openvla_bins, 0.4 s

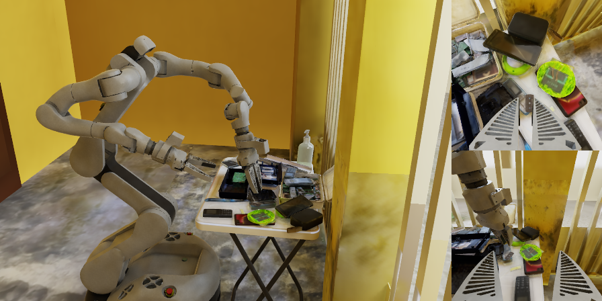R -56 85 1655, 92 38 6, -9 35 -93, 119. L 130 157 1758, 25 95 19, -53 30 -79, 25. Camera 843, 0 -94 -34

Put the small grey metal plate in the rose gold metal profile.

128 128 128 128 128 128 252 128 151 133 128 128 127 57
